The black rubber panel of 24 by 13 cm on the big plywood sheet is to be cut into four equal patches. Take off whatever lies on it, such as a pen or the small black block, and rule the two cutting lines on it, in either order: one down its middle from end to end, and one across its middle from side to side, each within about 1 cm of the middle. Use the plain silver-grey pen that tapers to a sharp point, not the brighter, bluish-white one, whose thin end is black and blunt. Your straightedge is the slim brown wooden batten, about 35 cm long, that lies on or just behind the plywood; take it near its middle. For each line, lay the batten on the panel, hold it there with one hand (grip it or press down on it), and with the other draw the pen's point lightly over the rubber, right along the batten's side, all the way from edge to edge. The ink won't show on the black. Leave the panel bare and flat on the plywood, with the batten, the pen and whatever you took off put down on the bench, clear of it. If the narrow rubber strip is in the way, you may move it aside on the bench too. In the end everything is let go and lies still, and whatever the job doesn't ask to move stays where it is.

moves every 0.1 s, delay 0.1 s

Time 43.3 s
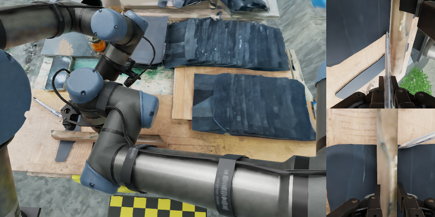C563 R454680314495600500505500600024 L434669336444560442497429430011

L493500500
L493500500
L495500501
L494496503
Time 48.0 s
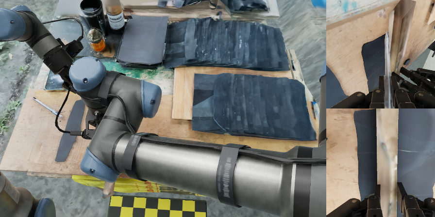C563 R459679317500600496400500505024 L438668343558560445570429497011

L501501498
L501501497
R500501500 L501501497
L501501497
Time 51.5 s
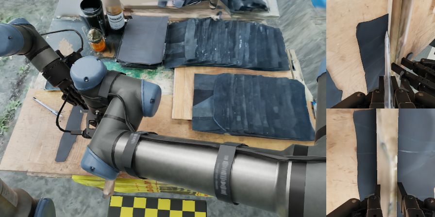C563 R459680317500600494400500505024 L439669331558560445570429497011

L499501486
L499501484
L498501484
L498500484
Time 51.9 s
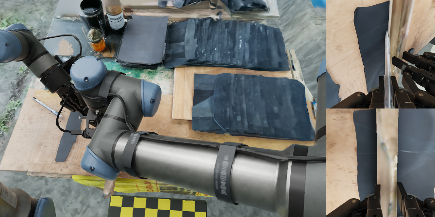C563 R459680317500600494400500505024 L439669326558560445570429497011

L498500486
L499500487
L498500485
L499500484
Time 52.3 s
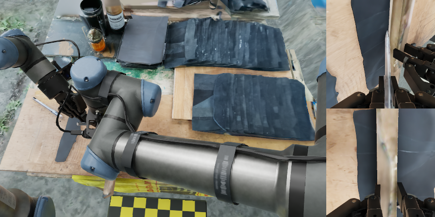C563 R459680317500600494400500505024 L438669320558560445570429497011

L498500484
L499500484
L498500486
L499500486
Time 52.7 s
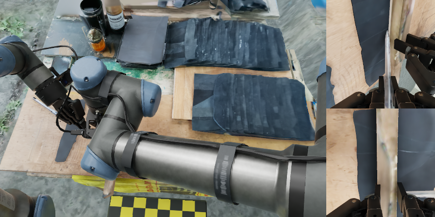C563 R459680317500600494400500505024 L438669314558560445570429497011

L498501486
L498501484
L498500484
L499500484
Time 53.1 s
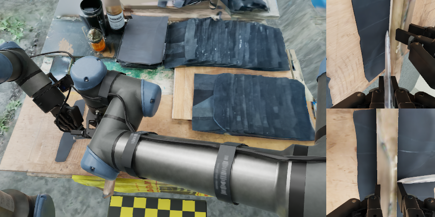C563 R459680317500600494400500505024 L437669309558560445570429497011

L499500486
L499501487
L498500486
L498500484
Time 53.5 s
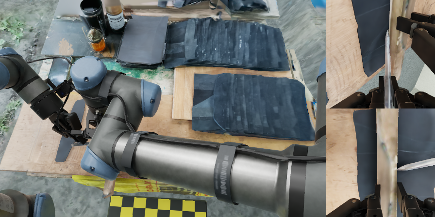C563 R459680317500600494400500505024 L437669304558560445570429497011

L498500484
L499500483
L499500486
L499500486
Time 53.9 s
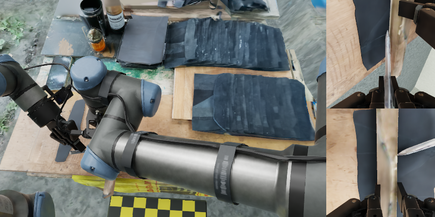C563 R459680317500600494400500505024 L437669298558560445570429497011

L499500485
L498500483
L498500484
L498500484
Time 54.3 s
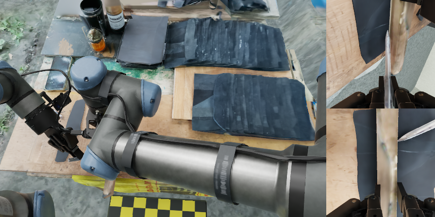C563 R459680317500600494400500505024 L436669292558560446570429496011

L499500486
L499500486
L499500487
L499500487
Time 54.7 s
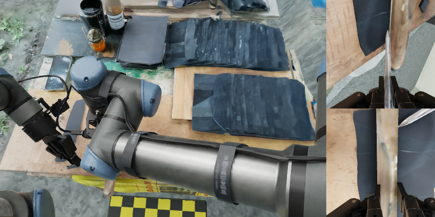C563 R459680317500600494400500505024 L436669287558560446570429496011

L499500489
L499500490
L499500491
L499500491
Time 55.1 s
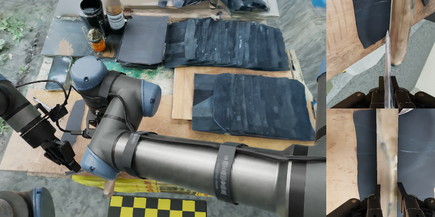C563 R459680317500600494400500505024 L436669283558560446570429496011

L500500492
L500500493
L500500494
L499498495
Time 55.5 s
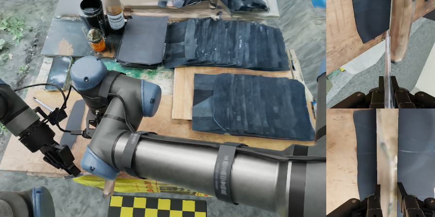C563 R459680317500600494400500505024 L436669280558560446570429496011

L498497496
L498497497
L498497497
L499497498
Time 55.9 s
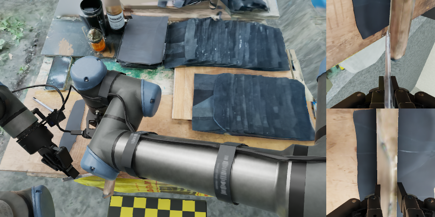C563 R459680317500600494400500505024 L435669279558560446570429496011

L499497498
L499498498
L499498498
L499498498
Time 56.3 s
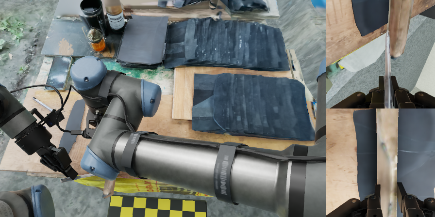C563 R459680317500600494400500505024 L435668278558560446570429496011

L499498498
L499498498
L499498498
L499498498
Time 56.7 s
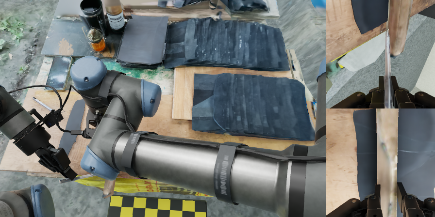C563 R459680317500600494400500505024 L434667278558560446570429496011

L499498498
L499498498
L499497498
L499498499
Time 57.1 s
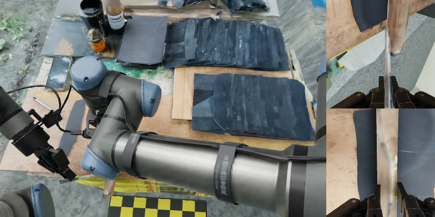C563 R459680317500600494400500505024 L434666277558560446570429496011

hold
hold
hold
R500495500 L497499504503505497490
R500491500 L494499508507510495490
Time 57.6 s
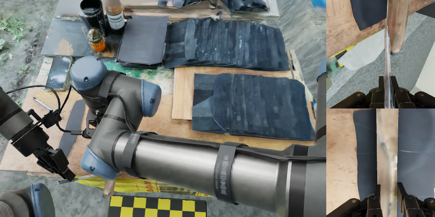C563 R459680317500600494400500505024 L434666277558560445570429496011

R502488500500499500490 L491500511510515492490
R503488501 L490502512511515492490
R503491501 L493502509508511494490
R505495502501499500490 L493503509508510495490
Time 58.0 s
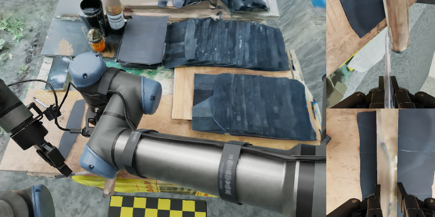C563 R459677317500600494400500505024 L431666281554562443561424476011

R507496502501498500490 L492504509509512494490
R506497502 L493503508507510495490
R506497502500498500490 L494503508507511494490
R508498503500497500490 L493503510508513493490
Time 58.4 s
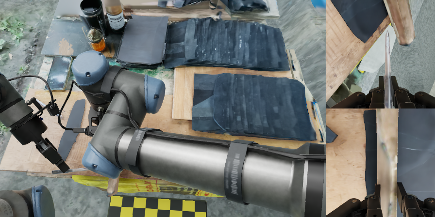C563 R461676317500600495400500503024 L428667284551564442552424461011

R507498502 L493503509507511494490
R508498502500498500490 L493502508507511495490
R509498502500498501490 L492503509507512494490
R508498502 L493502508507511494490
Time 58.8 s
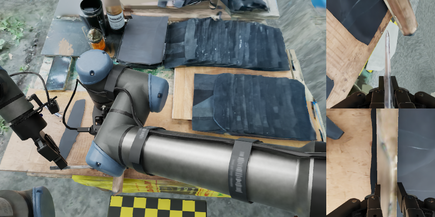C563 R464676318501600495400501500024 L425668287547566441539424448011

R507498503501498501490 L493503508506511494490
R508499503501497500490 L493503510507512493490
R508499503 L494503509506511494490
R508498502500498500490 L494503508506511494490
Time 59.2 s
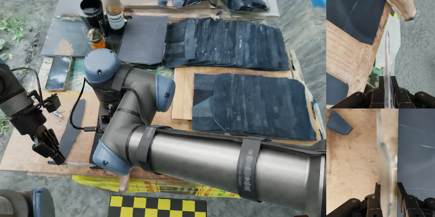C563 R467676319500600495400500497024 L423669290544567440524427436011

R508498503500498500490 L492503509507513493490
R507498502 L493503508506511494490
R507499502500497501490 L493503508506511494490
R509499502 L492503509506513493490
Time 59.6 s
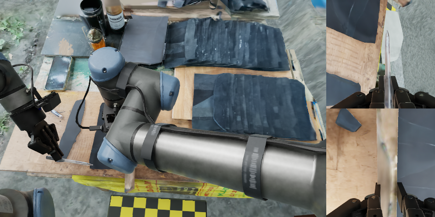C563 R470676320501600495400500494024 L420670293541568439509431428011

R508498503500498500490 L493503509505511494490
R508498503501498500490 L493503508505511494490
R509498503501497500490 L493503509506513493490
R508499502 L494502508505512494490
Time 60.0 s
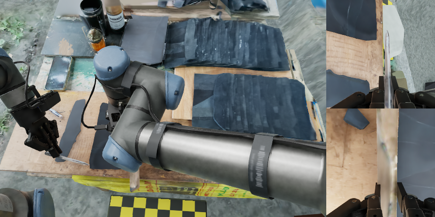C563 R473676321501600496400500491024 L417671296537570439493436423011

R507498502500498500490 L494503509505512494490
R508499503500497500490 L492503510506513493490
R508499503 L493503508505511494490
R508499503500498501490 L493503508504511494490
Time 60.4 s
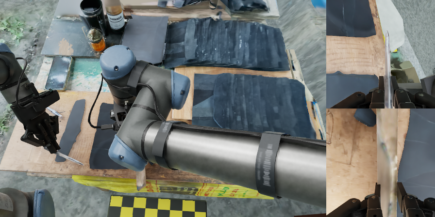C563 R476676322501600496401500488024 L415672299533571438474444422011

R509498502501498501490 L492504509505514493490
R507498502 L493503509505512494490
R507498502500498500490 L493502508504512494490
R508499503500497500490 L492503509504513493490
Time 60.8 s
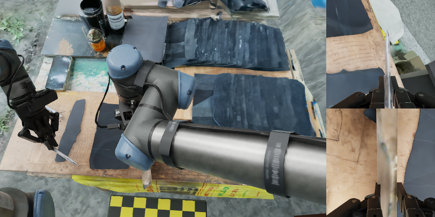C563 R479676323500600496401500486024 L412673302529572437459451424011

R508499502 L493503508504512493490
R508499502501498500490 L494503508504512493490
R509498503500498500490 L492503510504513493490
R508498503 L493503508503512494490
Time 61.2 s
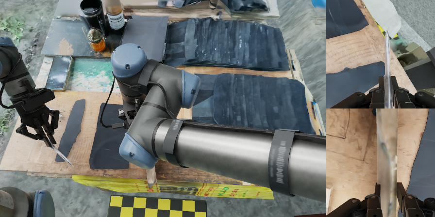C563 R481676324501600496401500483024 L409674305526573437443459429011

R508498502500497500490 L493503508503512494490
R509499502 L493503509504514493490
R508499502501498500490 L493503509504512494490
R507499503501498501490 L493503508503512494490
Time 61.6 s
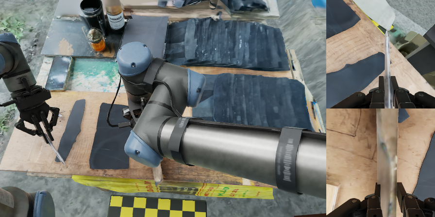C563 R485676325501600496402501480024 L407675308521574436429467438011

R509499503500497501490 L492503510503514492490
R507499502 L493503508503512493490
R507499502500498500490 L493503508503511494490
R508499502501498500490 L493503508502512494490
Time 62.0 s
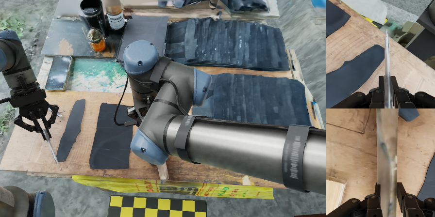C563 R487677326501600497403500477024 L404676311518575436418476449011

R508499502 L493503509502512494490
R507498502500498500490 L494503507502511494490
R506499502500498500490 L494503507502511494490
R508499502500497500490 L493503508502512493490
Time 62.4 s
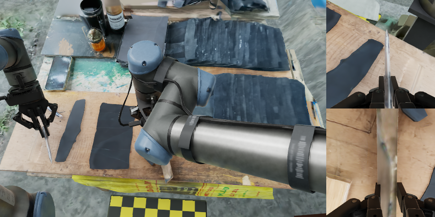C563 R490677326501600497403500475024 L401677314515575436409484461011

R505499501 L496502506501508496490
R504499501 L496502505501507496490
R503500502 L496502505501507497490
R504500502500499500490 L495503506501508496490
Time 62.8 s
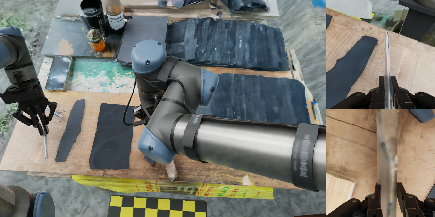C563 R492677327501600497404500473024 L400678316512576436405490471011

R504500502 L495502506501507496490
R504500501 L496502505501507496490
R503500500500499500490 L498501503501505498490
R501500500 L498503502501504499490
